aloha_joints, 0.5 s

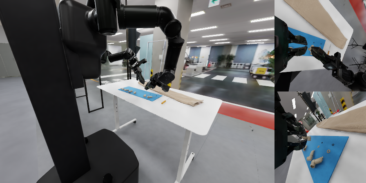R joints -98 -42 154 -89 160 33 23, 428 -101 83, 32 81 -48, -74 -10 -66, 15. L joints -56 24 -59 -94 30 67 -43, 443 -52 107, -4 -59 -81, -94 -24 23, 7. Camera -281 -703 361, 66 67 -33, 71 -70 0
[-0.972, 0.422, -1.030, -1.649, 0.520, 1.166, -0.755, 0.08, -1.705, -0.739, 2.695, -1.553, 2.798, 0.568, 0.395, 0.16]

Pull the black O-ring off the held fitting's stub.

[-0.896, 0.352, -1.164, -1.545, 0.346, 1.021, -0.582, 0.06, -1.705, -0.739, 2.695, -1.553, 2.798, 0.568, 0.395, 0.00]
